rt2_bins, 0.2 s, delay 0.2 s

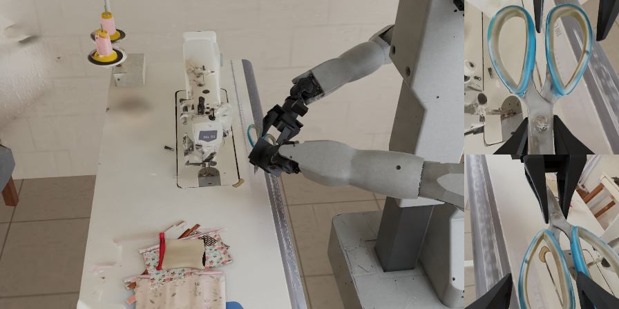R 493 25 93, 57 77 -29, 75 -35 56, 57. L 547 109 100, 22 -76 -61, -79 23 -57, 22. Base. Camera 760 1349 1129, -9 -77 -63, -99 11 0

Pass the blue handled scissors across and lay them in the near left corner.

0 126 102 131 132 129 125 90 128 128 128 127 128 128 236 128 128 128
